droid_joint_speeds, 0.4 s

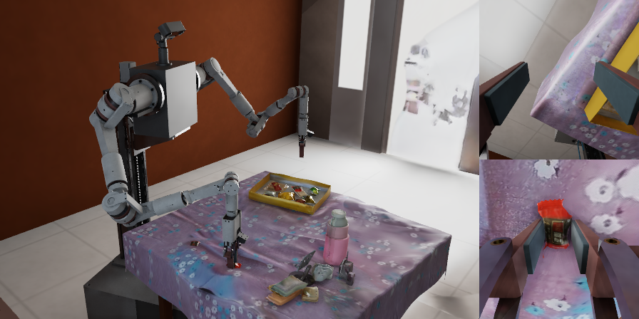R joints 136 -52 -122 -84 52 109 20, 466 -429 15, 0 0 -100, 1 -100 0, 27. L joints -121 -68 116 -107 -38 124 -50, 509 416 142, 0 1 -100, 23 -97 -1, 67. Camera 949 -1676 884, -32 88 -34, 94 34 0

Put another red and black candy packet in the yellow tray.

[0.02, 0.00, 0.01, -0.02, 0.02, 0.05, 0.01, 0.71, 0.00, 0.00, 0.00, 0.00, 0.00, 0.00, 0.00, 0.13]
